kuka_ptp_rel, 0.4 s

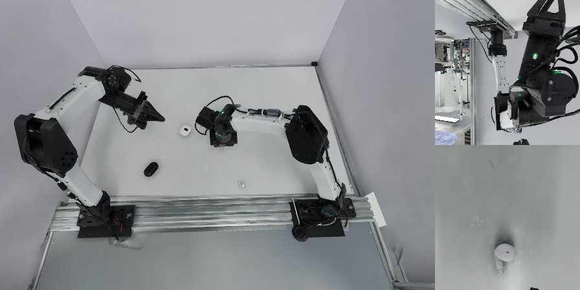R joints 58 126 99 -55 13 55, 275 -36 62, 26 0 -96, 3 -100 1, 32. L joints -14 99 86 -80 68 -86, 257 173 262, -26 -88 -39, 96 -29 1, 0. Camera -197 -12 876, 49 0 -87, -3 -100 -2

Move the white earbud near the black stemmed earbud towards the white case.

R: PTP_REL {A1 -0.53, A2 1.85, A3 -1.50, A4 3.44, A5 -0.07, A6 -0.51}
R: GRIP(31.6)
L: GRIP(0.4)
